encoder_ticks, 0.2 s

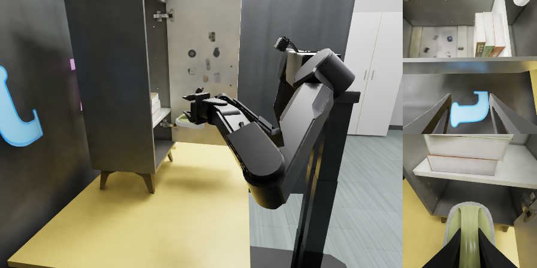R joints -9 1 -7 -118 -7 13 63, 462 -208 354, 89 10 -44, 13 -99 4, 20. L joints 41 -48 -54 127 -27 -16 -28, 426 83 476, 79 -61 -1, 0 1 -100, 49. Camera 242 985 698, 13 -93 -34, -99 -14 0
1945,2055,1967,711,1972,2196,2767,20,2515,1507,1438,3490,1738,1870,1733,49

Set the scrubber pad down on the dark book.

1909,2053,1984,700,1982,2172,2792,7,2489,1470,1472,3516,1743,1882,1752,50
